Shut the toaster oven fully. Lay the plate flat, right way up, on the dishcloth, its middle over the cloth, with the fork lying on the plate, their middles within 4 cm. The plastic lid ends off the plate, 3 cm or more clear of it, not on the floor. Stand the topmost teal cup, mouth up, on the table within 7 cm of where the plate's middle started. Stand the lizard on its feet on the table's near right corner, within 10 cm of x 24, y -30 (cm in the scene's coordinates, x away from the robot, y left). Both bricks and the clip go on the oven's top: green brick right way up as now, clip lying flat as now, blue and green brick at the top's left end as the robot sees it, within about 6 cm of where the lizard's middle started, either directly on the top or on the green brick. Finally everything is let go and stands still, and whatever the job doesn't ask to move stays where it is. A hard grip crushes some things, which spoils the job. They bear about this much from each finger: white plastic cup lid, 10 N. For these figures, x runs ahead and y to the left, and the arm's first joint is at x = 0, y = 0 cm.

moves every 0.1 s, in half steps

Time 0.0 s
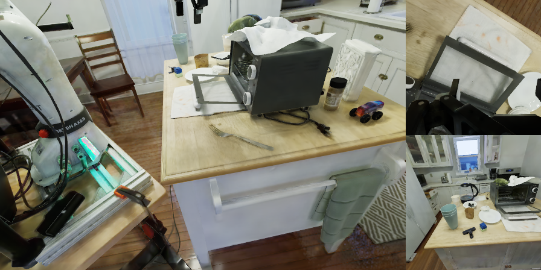C538 R489525422487598512442483580088e391433363

R494520521494508495485
R488540541489518491485
R482554556483524488487
R479564564480526484482
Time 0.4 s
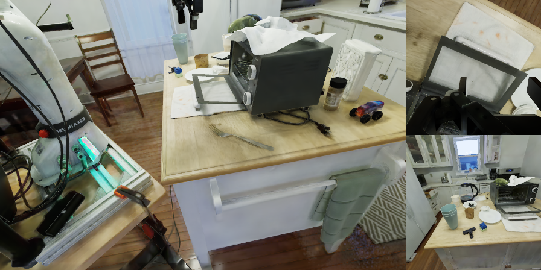C538 R487528426490599510447487584073e391433365

R481568564478528484485
R484564559480528484487
R486564559480530484482
R488564559480530482485
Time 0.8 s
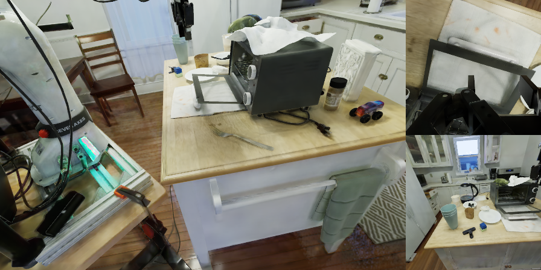C538 R483539437499600499460501592051e393433370

R488562557482528482488
R488564559482530482483
R488564561482530482486
R490560559482528484485
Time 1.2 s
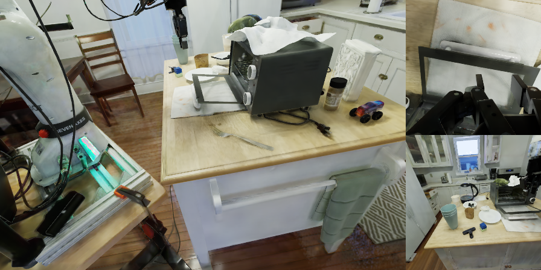C538 R480549446506599489475512596033e398433377

R490562561484530482479
R493564566484532480488
R498554558488526481489
R500558558490528479490
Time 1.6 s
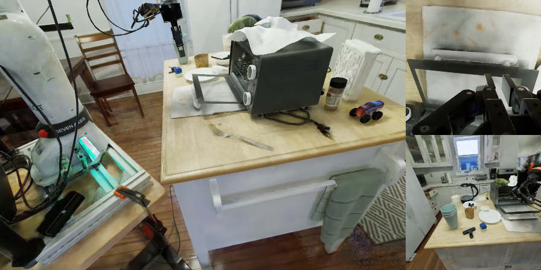C538 R476558454513597480490521597016e404435385

R500562560491530475492
R503546547494524479493
R501552546497524476495
R501556544499526472495
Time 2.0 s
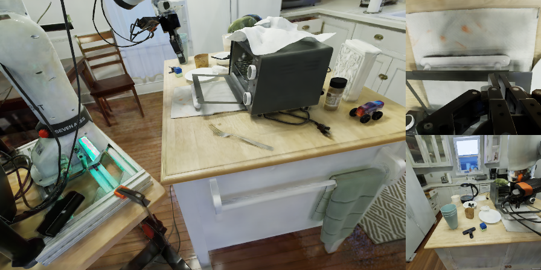C538 R475565459519595475503525597007e409437392

R502560542502528464493
R500566540504528460500
R500566534509526457500
R503564528513526455500
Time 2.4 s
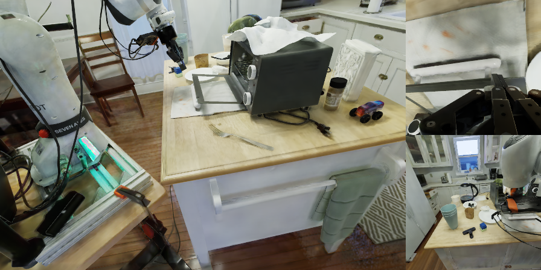C538 R474576465536589472523520595000e413440400

R504560523515524455500
R506560519515524455500
R517556514514522461500
R525550513511518467500
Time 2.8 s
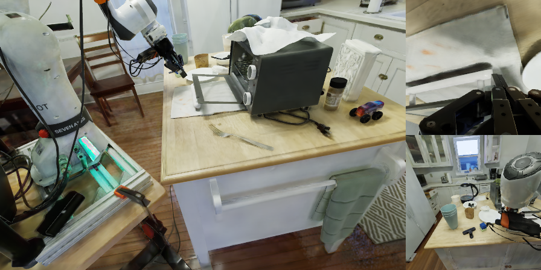C538 R474584467551582473537507593000e416444407

R529534509506512477500
R537520510504508482500
R539510510501504488500
R539504508499502490500
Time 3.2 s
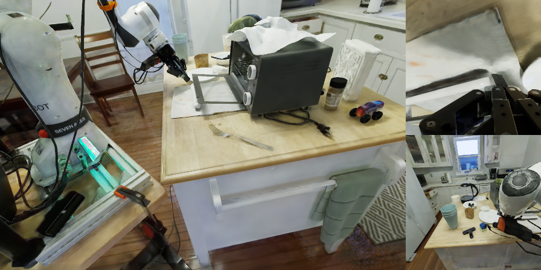C538 R477589468556579474541501591000e418447412

R535504508499502492500
R531504507499502494500
R529506507499502494500
R530506505499500494500
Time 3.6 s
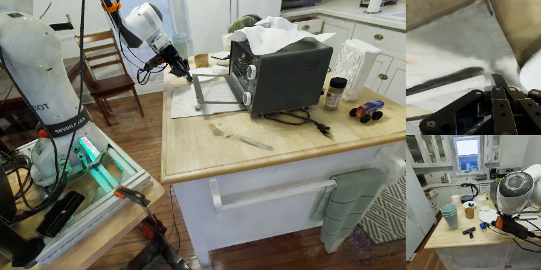C538 R481590468556578473542501591000e419448413

R528506505
R522504504
R516502504
R514500505
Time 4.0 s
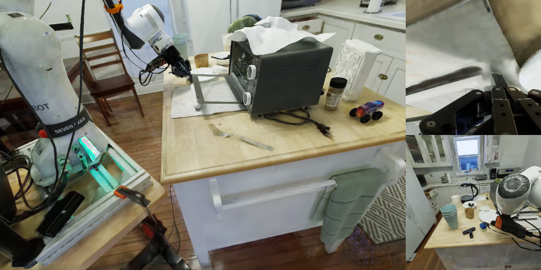C538 R482591468557578473542501591000e420449414

R512498503
R512498503
R510496503
R510494501
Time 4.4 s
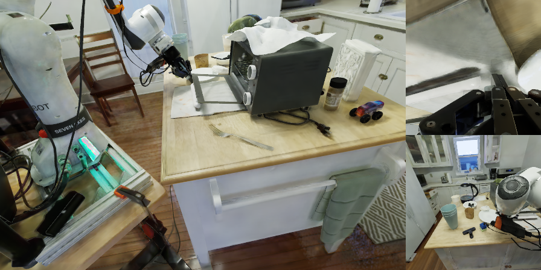C538 R483591469558577473542500591000e420450414

R508494501
R506496501
R502496498
hold
